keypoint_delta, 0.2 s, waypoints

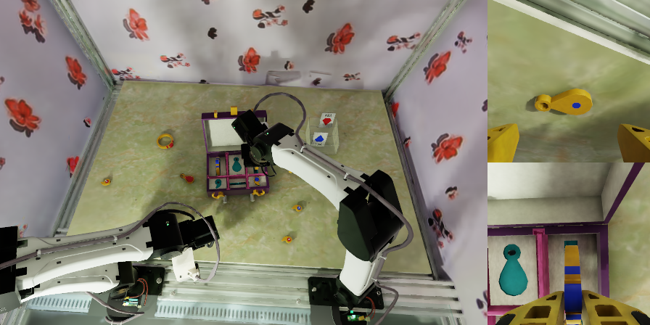R 49 683 378, -3 92 38, 100 1 7, 10. L -164 733 139, -9 97 22, -94 -1 -33, 70. Camera 784, 1 88 47, 100 -1 0

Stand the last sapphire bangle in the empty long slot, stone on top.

R498506502507503497497502496 L500500500504500501496500499
